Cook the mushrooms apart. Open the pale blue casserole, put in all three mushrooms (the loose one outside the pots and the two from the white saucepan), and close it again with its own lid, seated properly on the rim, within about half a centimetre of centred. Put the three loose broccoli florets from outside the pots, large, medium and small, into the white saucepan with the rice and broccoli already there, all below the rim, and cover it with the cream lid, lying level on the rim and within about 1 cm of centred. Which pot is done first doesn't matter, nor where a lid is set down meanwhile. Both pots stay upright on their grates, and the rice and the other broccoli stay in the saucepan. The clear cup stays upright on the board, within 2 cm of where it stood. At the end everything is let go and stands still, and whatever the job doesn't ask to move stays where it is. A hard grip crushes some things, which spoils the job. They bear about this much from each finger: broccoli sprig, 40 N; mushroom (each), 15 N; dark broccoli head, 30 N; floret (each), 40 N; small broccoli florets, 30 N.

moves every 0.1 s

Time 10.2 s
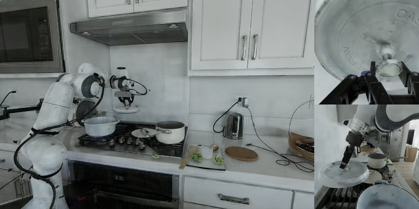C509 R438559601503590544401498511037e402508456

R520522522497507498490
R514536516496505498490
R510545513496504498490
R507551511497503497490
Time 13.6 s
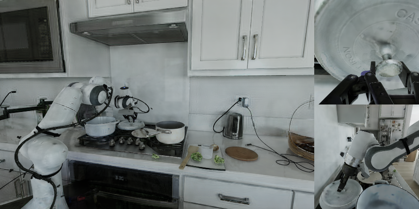C509 R443597608507590542402500518037e407519467

R500502497
R500502497
R500502498
R500502498
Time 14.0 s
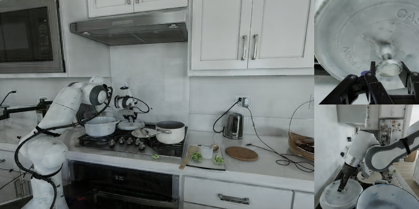C509 R443597607507591542402500518037e407519467

R500502499
R500502499
R500502499
R500502499
R500502499
R500502499
R500502499
R500502499499499500534
R500502499499499500534
R500502499499499500533
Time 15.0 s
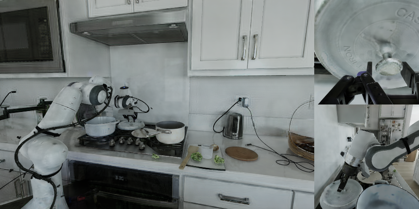C509 R443597607508590542402500518047e407519467

R499504499499499500524
R499507499499499500514
R499508500
R499507501
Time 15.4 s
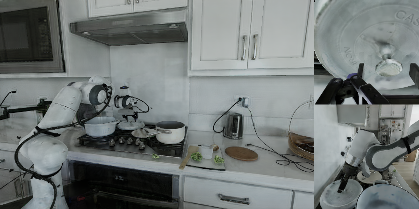C509 R443597606508591541402500518070e407518467

R500505502
R501503502
R501502503
R501501503
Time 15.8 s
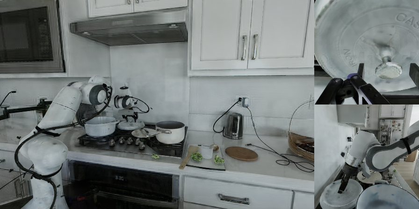C509 R443598606507591541401500517070e407518467

R501501503
R501501503
R500480501
R500460499
